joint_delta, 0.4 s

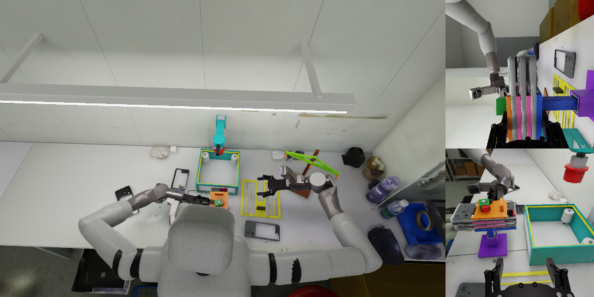R joints 41 79 -55 -92 58 -8 68, 380 -218 203, 8 91 -40, 100 -9 1, 70. L joints -48 50 82 -87 64 -50 44, 301 6 157, -20 -98 1, 0 0 -100, 50. Camera -126 -46 1235, 57 1 -82, 3 -100 1

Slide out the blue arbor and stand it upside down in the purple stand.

R524465501457406494502491 L510480511540543510543520
